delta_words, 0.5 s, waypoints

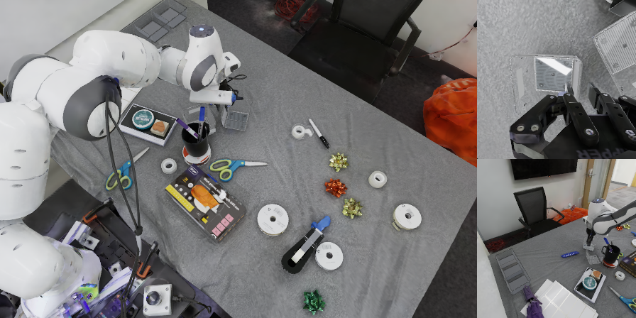R -58 975 706, 13 99 -3, -97 13 20, 28. Camera 1052, 0 89 45, 100 0 0

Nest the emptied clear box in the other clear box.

R right 1 tipaway 0 close 28
